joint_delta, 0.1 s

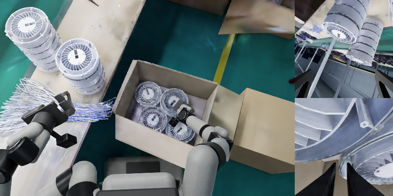R joints -22 28 -61 -59 -78 8 -41, 426 -255 -293, 32 -29 -90, 68 74 0, 16. L joints 41 74 127 -139 32 -37 -92, 275 241 363, 79 -2 -62, -29 88 -39, 89. Camera 30 -23 1075, 32 -1 -95, -4 -100 0

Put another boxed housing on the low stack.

R502498501502500499500501 L500500500500500500500499
